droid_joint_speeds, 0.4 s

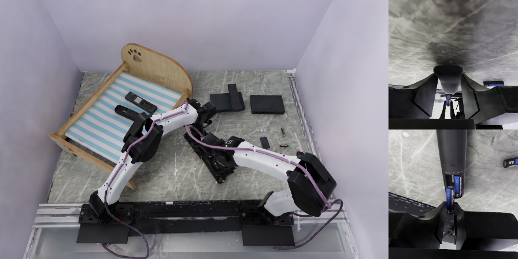R joints 50 82 48 -48 4 22, 142 -132 58, 15 7 -99, 47 -88 1, 13. L joints -46 140 114 -68 13 -77, 260 -69 16, -21 -13 -97, 52 -85 0, 41. Camera -168 -15 958, 50 -1 -86, 1 -100 2

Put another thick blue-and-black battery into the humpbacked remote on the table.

[-0.01, 0.04, -0.05, 0.09, -0.02, -0.04, 1.00, 0.00, 0.00, 0.00, 0.00, 0.00, 0.00, 1.00]
